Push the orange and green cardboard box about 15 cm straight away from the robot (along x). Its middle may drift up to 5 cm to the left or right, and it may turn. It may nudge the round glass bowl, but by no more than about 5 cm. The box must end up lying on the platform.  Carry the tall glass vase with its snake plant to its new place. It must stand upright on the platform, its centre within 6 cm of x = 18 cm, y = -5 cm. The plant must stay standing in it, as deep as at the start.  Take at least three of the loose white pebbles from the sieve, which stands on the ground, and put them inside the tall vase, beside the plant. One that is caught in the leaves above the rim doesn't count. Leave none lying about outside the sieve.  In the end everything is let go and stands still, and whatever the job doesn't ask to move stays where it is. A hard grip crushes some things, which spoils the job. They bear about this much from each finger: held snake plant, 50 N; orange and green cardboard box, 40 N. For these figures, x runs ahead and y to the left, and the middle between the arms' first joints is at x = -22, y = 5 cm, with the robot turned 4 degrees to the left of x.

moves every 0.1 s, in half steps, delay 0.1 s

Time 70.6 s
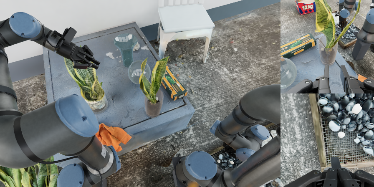C557 R622771316481598493529499404000 L446642384579560487485499401020

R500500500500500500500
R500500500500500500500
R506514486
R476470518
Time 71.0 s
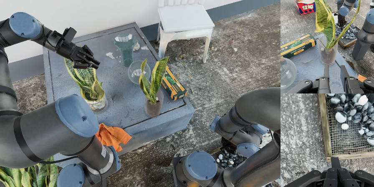C557 R618765319477597492529499404000 L446642384579560487485499401020

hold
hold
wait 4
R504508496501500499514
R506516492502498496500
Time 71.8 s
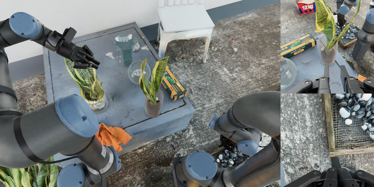C557 R616764321476597492529499404000 L446642384579560487485499401020

R516540482503496489512
R522558474505496485500
R530584462508494479513
R535594455509494478515
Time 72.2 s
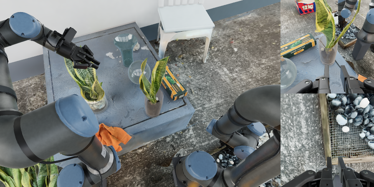C557 R619771317484599494531500405013 L446642384579560487485499401020

R532592455508492479524
R528578462507494482512
R517552475505496487513
R512536483503498492500
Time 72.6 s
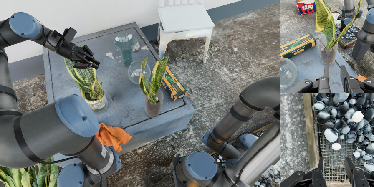C557 R625787310497600499535500406036 L446642384579560487485499401020

R506514494
R503506497
hold
hold
